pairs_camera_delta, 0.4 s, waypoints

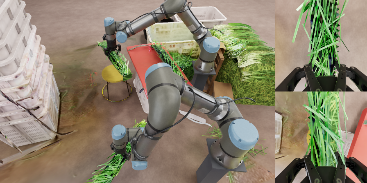R -205 -296 1470, 1 69 73, 88 -36 33, 74. L -105 424 1129, 0 69 72, 84 39 -37, 75. Camera 1291, 0 -69 -72

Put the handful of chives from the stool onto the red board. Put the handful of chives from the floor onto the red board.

R: position x=+123 y=-16 z=-55 rotation rx=-0.1 ry=+0.8 rz=+1.0 grip=-1 | L: position x=-3 y=-69 z=-68 rotation rx=+0.4 ry=-3.5 rz=-4.1 grip=-1
